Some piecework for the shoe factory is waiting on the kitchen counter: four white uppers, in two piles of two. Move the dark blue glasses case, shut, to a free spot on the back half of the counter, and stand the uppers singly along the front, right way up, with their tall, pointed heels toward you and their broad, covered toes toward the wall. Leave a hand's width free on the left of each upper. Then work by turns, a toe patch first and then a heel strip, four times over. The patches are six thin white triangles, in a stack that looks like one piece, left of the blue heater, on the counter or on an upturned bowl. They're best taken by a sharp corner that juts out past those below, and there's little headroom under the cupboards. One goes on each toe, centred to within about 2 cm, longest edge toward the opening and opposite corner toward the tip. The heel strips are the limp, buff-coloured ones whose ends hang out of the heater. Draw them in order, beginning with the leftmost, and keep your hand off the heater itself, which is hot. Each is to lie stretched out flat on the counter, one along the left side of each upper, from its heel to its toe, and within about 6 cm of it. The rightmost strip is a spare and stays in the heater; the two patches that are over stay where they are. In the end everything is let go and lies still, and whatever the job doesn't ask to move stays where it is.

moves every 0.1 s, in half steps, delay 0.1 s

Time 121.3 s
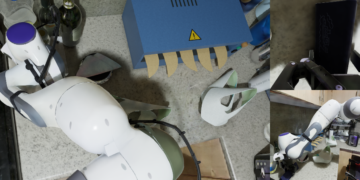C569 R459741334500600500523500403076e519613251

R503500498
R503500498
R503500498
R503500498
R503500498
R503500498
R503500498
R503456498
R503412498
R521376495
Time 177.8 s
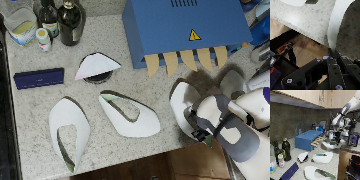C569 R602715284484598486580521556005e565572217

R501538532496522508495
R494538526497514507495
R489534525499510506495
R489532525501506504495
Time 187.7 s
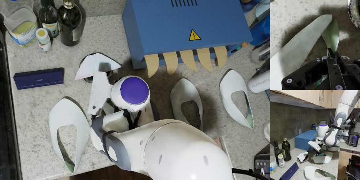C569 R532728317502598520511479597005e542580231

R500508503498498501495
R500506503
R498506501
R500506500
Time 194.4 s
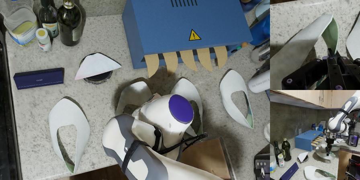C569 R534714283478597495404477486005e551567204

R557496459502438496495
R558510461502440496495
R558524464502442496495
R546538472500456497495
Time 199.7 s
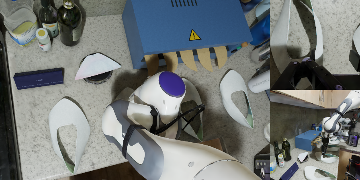C569 R532715296485599492402484487064e551571216

R432516576485550493500
R433516578487550492500
R434516577487548492500
R437518577487550492500
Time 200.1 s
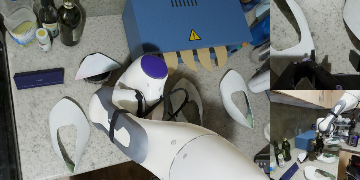C569 R522717307485599493401486510064e549575224

R439518576486550490500
R440518578486550490500
R440518578486548490500
R440518578487548489500
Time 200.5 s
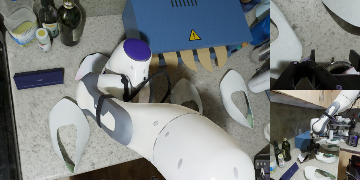C569 R513718317486599492406489533064e545580232

R440520578487550489500
R456518556489536491500
R460516551489534491500
R465514547490532490500
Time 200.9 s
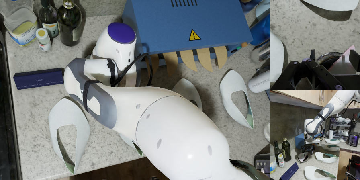C569 R506719326487599492414492551064e541585238

R467512546491532491500
R473510534491522491500
R475512527493520493500
R480510524493518493500
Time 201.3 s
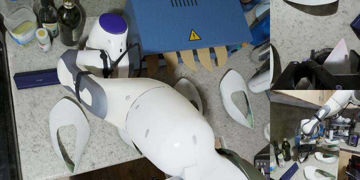C569 R502720332487599493421494561064e539589242

R482510523493518493500
R482508520491516491500
R481508518493516493500
R482508516493514493500
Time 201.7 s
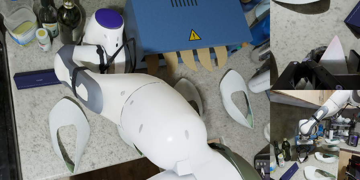C569 R500720335487599493425495566064e537591244

R483508514493514493500
R484508512493514493500
R489506508493510493500
R491506504493508493500
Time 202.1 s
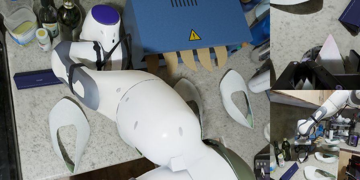C569 R498721337488599493428496569064e536593245

R493506500494506495500
R494504499494504495500
R496504498494504495500
R495504496494504495500
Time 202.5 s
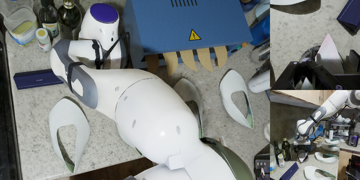C569 R498721338488599492429497570064e536594245

R496504498497504495500
R497504500
hold
hold
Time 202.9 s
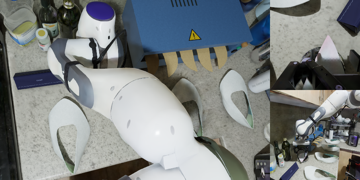C569 R497722337490599490430500571064e534595246

hold
hold
hold
hold
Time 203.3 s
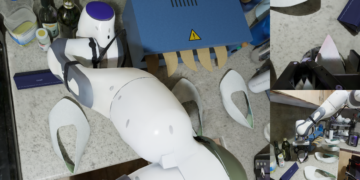C569 R497722338490599490430500571064e534595246

hold
R494520495500502500500
R491542491
R489556491
R488564494
R489556498
R488542501
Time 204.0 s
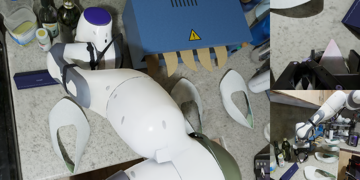C569 R497730336491599489430502572064e533598248

R491524504
R490510507
R491504509
R491502509
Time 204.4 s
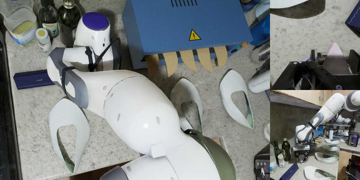C569 R497732335491599489430502572064e532600249

R490502507
R492502506
R492504503502504503460
R496504501501502502460
R497504500501502502460
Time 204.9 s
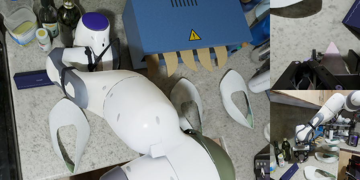C569 R496732336491599490431500572051e532600249

R499502498501502502460
R500500497498502501460
R499498496498500501463
R501498494498500501463
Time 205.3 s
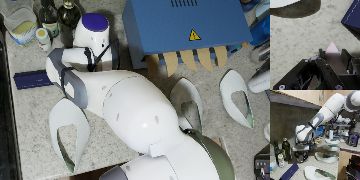C569 R496733337490599491431500573037e532600249

R501498494498500501463
R501498494
R499498496
R499498496
R499498496
R499472496
R501444494
R501418494
R502396496
R503416493
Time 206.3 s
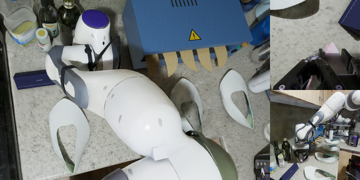C569 R495726337490599491431500572037e533597247

R504444492
R506474491
R506492491
R506496491
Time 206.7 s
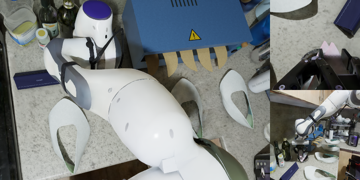C569 R495720337489599491431499572037e534594245

R504494495
R503492498
R502490499
R503492500
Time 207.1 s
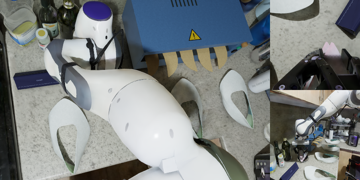C569 R495720336490599490431500573037e534593245

R503494500
hold
hold
hold
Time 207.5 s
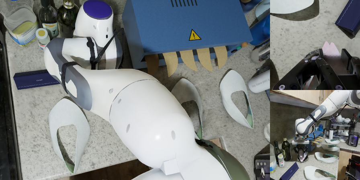C569 R496719336490599490431500573037e534593244

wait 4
R490502475500502500490
R478504452
R466502428502506499490
R456500418503506500490
R453496413504506499490
